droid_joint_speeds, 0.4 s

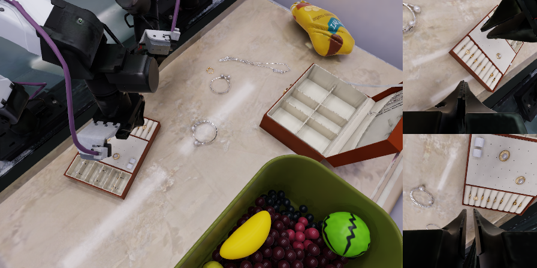R joints 35 90 64 -58 11 95, 243 -133 98, 19 -9 -98, -86 -49 -12, 11. L joints -69 85 35 16 -20 -42, 177 -43 89, 60 -59 -54, -43 -81 41, 0. Camera 543 -255 622, -30 34 -89, 75 66 0

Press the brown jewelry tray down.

[-0.03, 0.14, -0.02, 0.05, -0.20, 0.14, 0.88, -0.12, 0.27, 0.11, 0.10, 0.03, -0.14, 1.00]
